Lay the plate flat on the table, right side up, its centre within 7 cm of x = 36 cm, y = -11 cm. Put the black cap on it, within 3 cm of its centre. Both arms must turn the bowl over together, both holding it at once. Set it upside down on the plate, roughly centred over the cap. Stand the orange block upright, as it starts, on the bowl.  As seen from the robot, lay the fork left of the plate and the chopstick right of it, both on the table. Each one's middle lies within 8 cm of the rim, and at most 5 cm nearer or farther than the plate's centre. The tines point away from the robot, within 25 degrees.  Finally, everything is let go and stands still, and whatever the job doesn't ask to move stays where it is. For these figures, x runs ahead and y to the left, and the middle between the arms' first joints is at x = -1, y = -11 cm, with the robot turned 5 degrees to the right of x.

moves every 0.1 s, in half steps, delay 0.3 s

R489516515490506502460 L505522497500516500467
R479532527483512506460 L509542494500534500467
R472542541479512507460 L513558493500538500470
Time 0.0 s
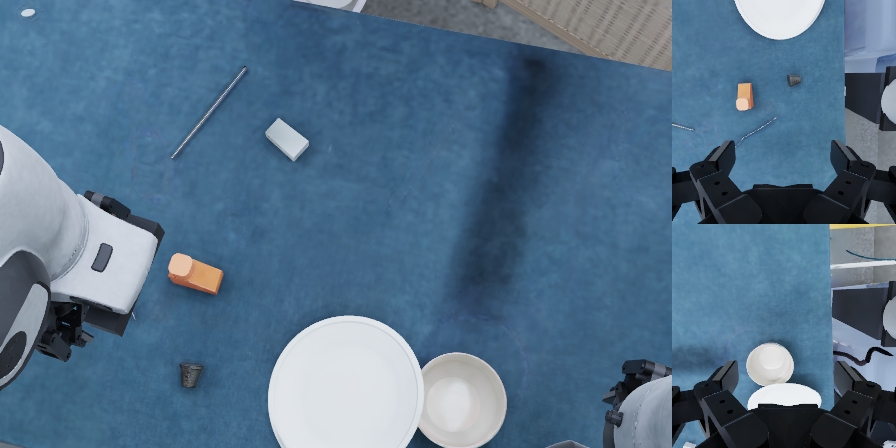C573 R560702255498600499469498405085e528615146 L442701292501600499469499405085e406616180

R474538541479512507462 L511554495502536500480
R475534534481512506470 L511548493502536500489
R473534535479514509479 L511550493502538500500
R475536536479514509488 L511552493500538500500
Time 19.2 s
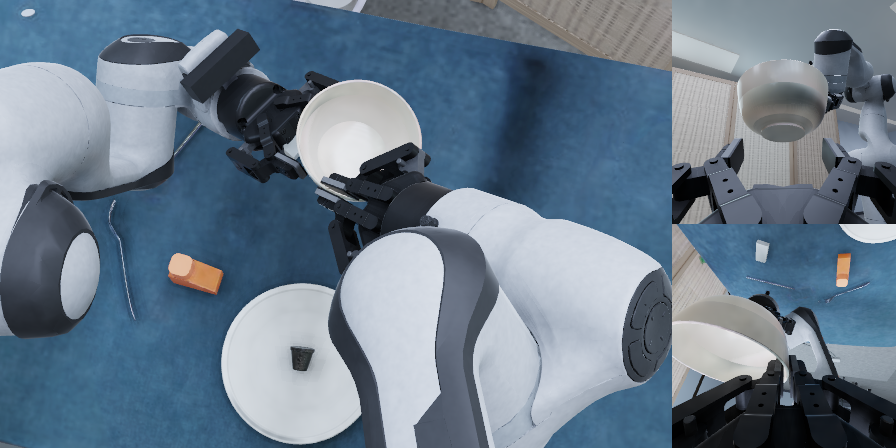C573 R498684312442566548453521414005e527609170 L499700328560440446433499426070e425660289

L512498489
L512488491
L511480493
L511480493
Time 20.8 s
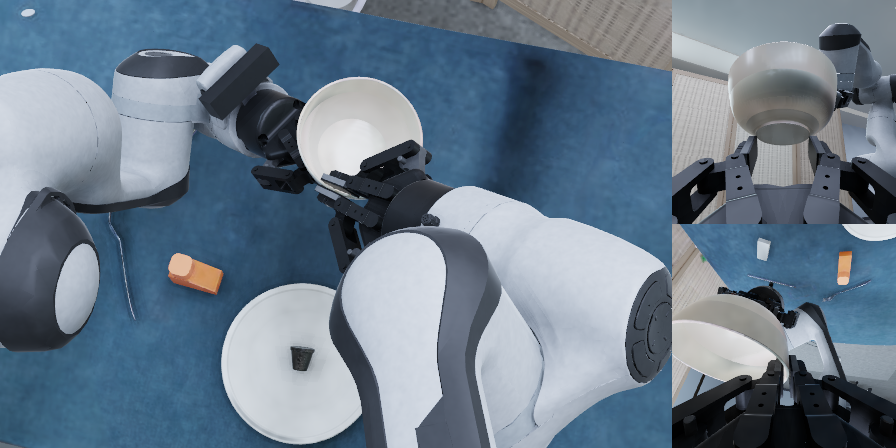C573 R498682312442565549453522414005e527609170 L503696325561440448434499425046e427655286

R500510500 L502496498
R500510500 L502496498
R500510500 L502496498
R500510500 L502496498
R500510500 L502496498
R500510500 L502496498
R500510500 L502496498
R500510500 L502496498
R500510500 L502496498
R500510500 L502496498
R500510500 L502496498
R500510500 L502496498
R500510500 L502496498
R500510500 L502496498
R500506502491500506495 L501494496491502506490
R502500502485500514495 L498494492484502512490
R505496505476496520495 L496492493476498520490
R504492507471496525495 L494490491471498525490
R504492509469496525495 L492488492469498525490
R504494509471498525495 L494488491471498525490
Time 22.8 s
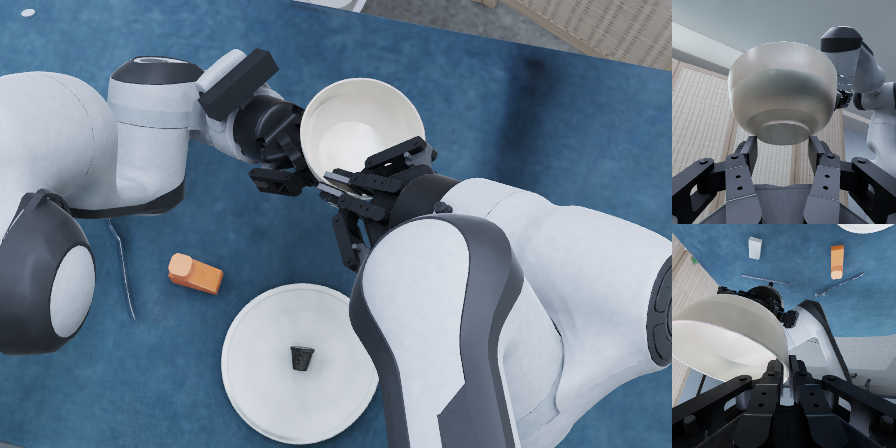C573 R499681312436564543451509414005e529609173 L503697324565440453434485427046e426651284

R506494509471498525495 L496488493471498525490
R507496511469498525495 L496486493471498525490
R507496511469498525495 L497486495471498525490
R507498511471498525495 L497486495471498525490
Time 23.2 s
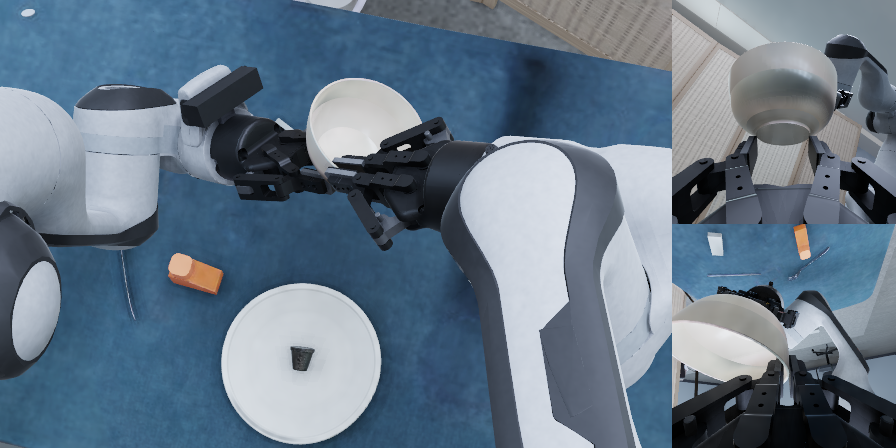C573 R501677315422556527453476415005e534609184 L501695321578447468441453434046e423638276

R507498511471498525495 L497486497471498525490
R507498513471496527495 L498484498471498527490
R505500513471496527495 L496484499471498527490
R505500513471498527495 L498484498471498525490
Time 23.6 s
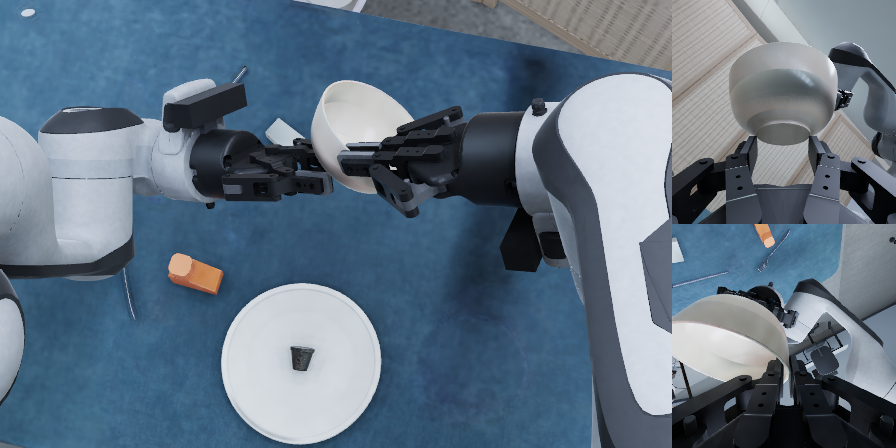C573 R503675317413547517459452423005e539610193 L500694320587455477451432446046e422629267

R505502511473498525495 L500484498471498525490
R507502513473498525495 L500484500473498525490
R507502515471498527495 L500484502471498527490
R507504515471498527495 L501484504471498525490
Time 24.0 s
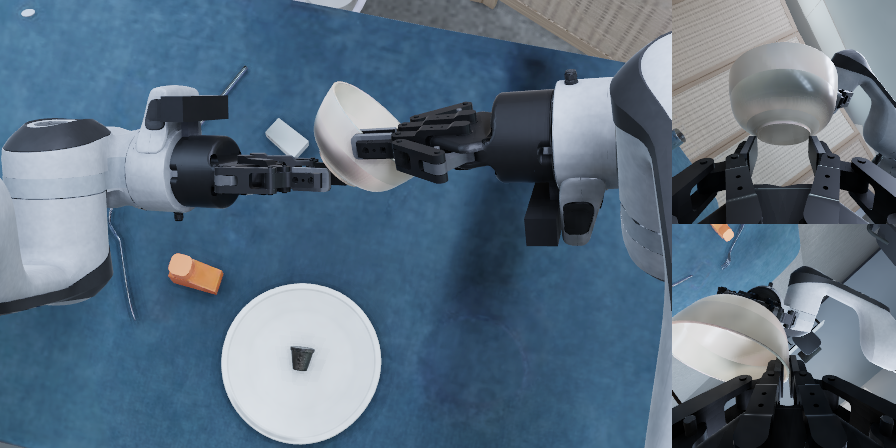C573 R506674320405532508471429436005e544614204 L498692319594469486466413463046e421620254

R507504513471498527495 L501484504473498525490
R505504513473498527495 L501482504473498525490
R505506511473498527495 L503482503473498527490
R507506513471498527495 L503484503471498527490
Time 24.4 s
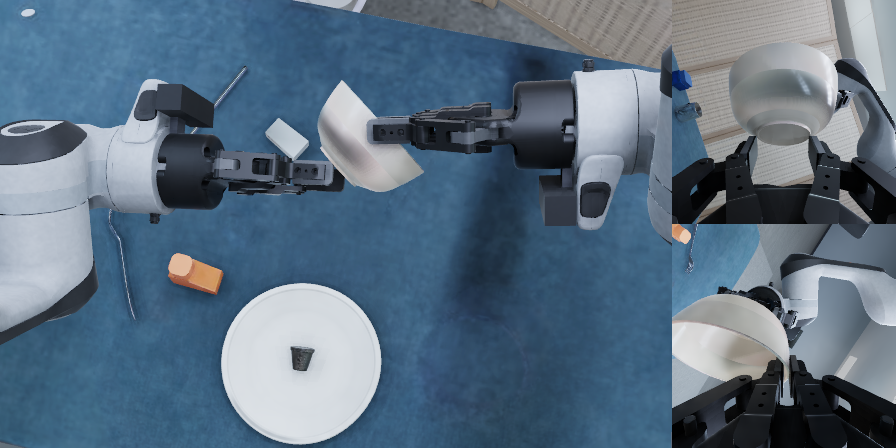C573 R509674323401513503487413453005e550619214 L498690318599486491485403483046e420614241

R505508513471498527495 L503484505471498527490
R505508513473498527495 L504486507473500525490
R505508511473500527495 L504486507473500525490
R507508511473500527495 L506486509473500525490
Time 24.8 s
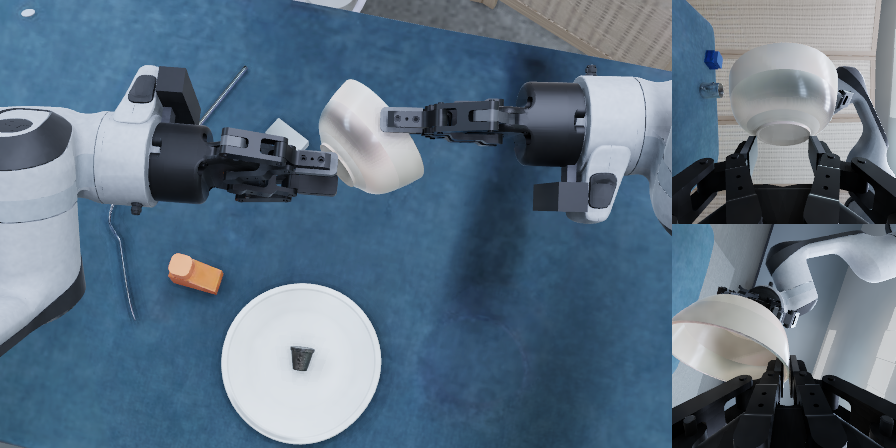C573 R511676326400494502505404474005e555624221 L498688318600504493505400505046e420610230

R505508511474500529495 L506484509473498527490
R505510511474500529495 L506486509473498527490
R503512512471500527495 L507488511471500527490
R505512511471502527495 L507488511471500527490
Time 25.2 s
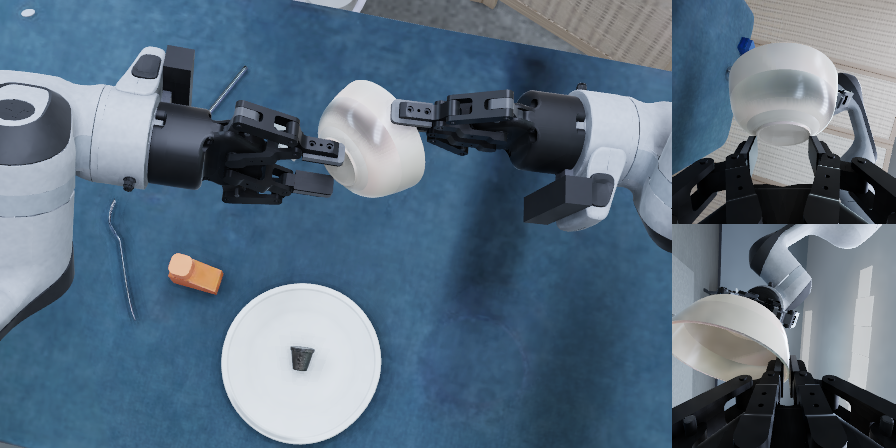C573 R514678329404473506527404498005e559631227 L498685318597524489526408529046e420609224

R502510510473502527495 L507488511473500527490
R504512509473502527495 L508490510473500527490
R502514510473502527495 L509492512473500525490
R502514510473502527495 L509494514471500525490
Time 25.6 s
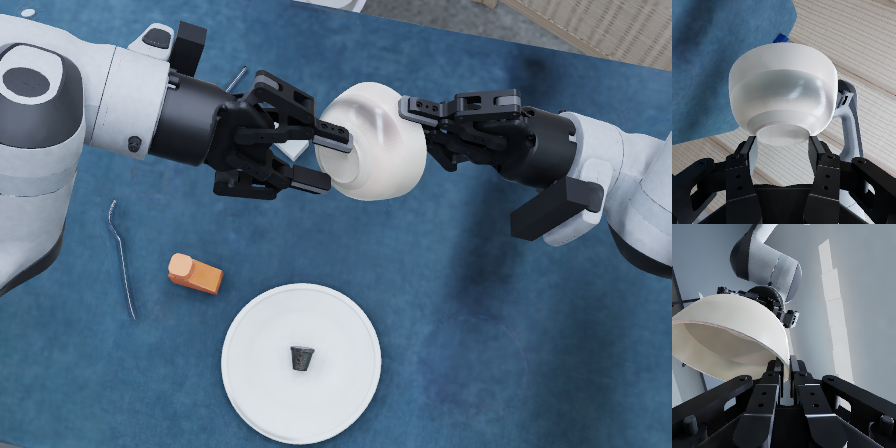C573 R515681331410458512543411516005e562635231 L499683319591537483541421546046e420609223

R502514508471502527495 L507494513471500525490
R502512508473502527495 L509492512471502527490
R501512506473502527495 L509494512471502527490
R501514506471502527495 L509496514471502525490
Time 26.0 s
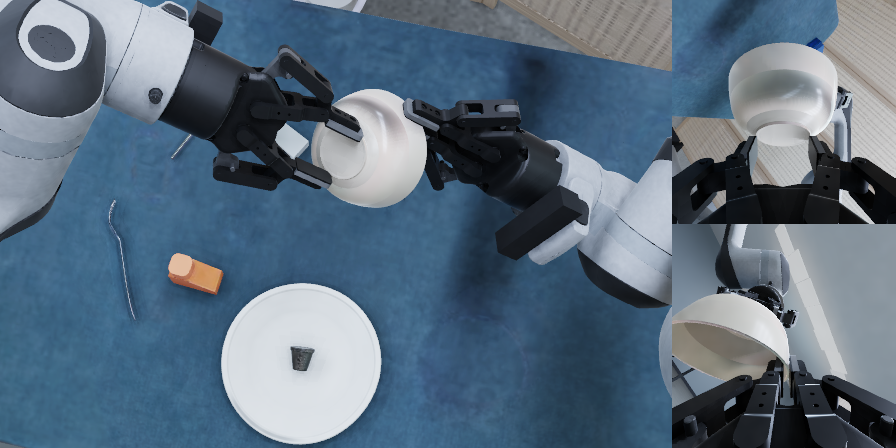C573 R516686332421444524561429536005e564638233 L500681320582551473555445563046e422610228

R499514504471502527495 L509498512471502525490
R499510504475502524495 L509498512475502524490
R499504506485502516495 L506500509485500514490
R499502504487502513495 L504502507486500511490
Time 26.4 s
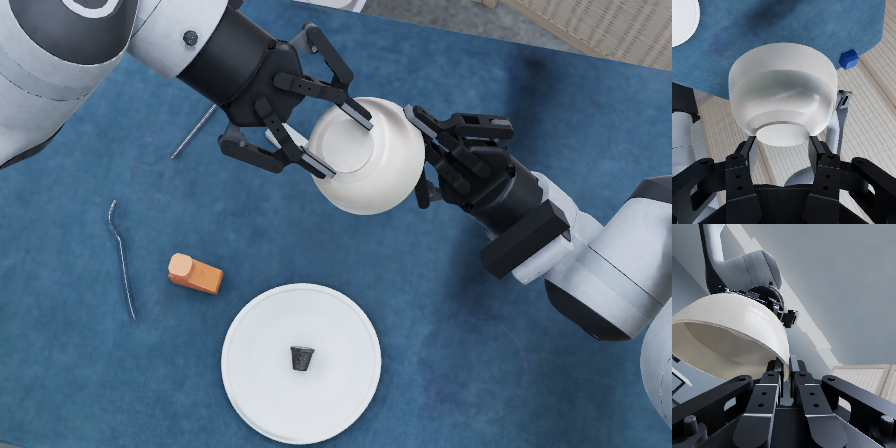C573 R516690332431437536571449548005e566639233 L501680322572558462563469571046e423611234

R498506502483502516495 L504502507483500514490
R501506504480504519495 L507500511480502519490
R501506504481504517495 L507502511481502517490
R499504504483502514495 L506502509483500514490
